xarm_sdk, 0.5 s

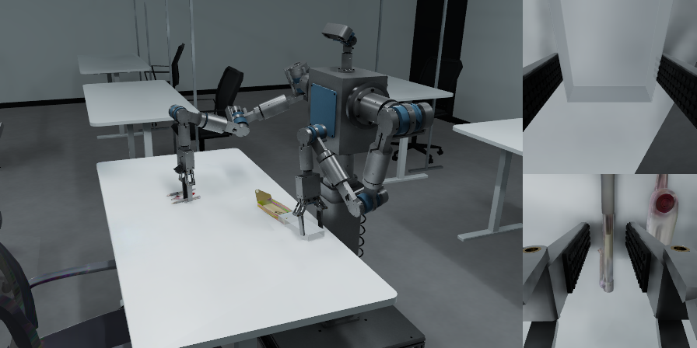R 549 -334 19, 0 0 -100, 26 -97 0, 31. L 194 152 20, -4 16 -99, -98 -19 1, 74. Camera 951 1673 861, -32 -88 -34, -94 35 0
right.set_servo_cartesian([549.4, -333.6, 19.2, -179.9, 0.2, 14.9])
right.set_gripper_position(281)
left.set_servo_cartesian([193.9, 151.8, 19.9, 179.7, 9.5, -79.1])
left.set_gripper_position(671)

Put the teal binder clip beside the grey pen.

right.set_servo_cartesian([548.9, -333.1, 37.4, -179.9, 0.1, 14.9])
right.set_gripper_position(294)
left.set_servo_cartesian([193.8, 151.7, 20.0, 179.6, 9.5, -79.1])
left.set_gripper_position(590)
